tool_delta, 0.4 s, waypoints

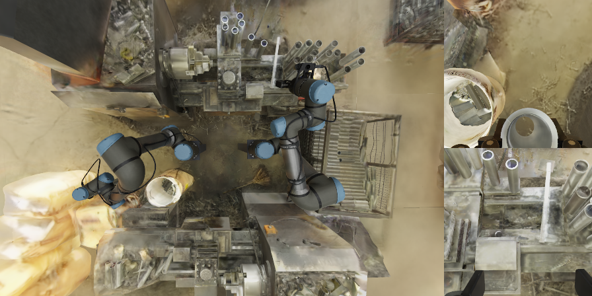R 357 793 323, -2 87 49, 100 1 2, 87. L -824 1127 -314, -15 99 -7, -40 1 92, 45. Camera 2137, 1 100 -4, 100 -1 0

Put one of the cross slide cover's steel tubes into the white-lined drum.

R500500500500500500501 L418322634505494466460
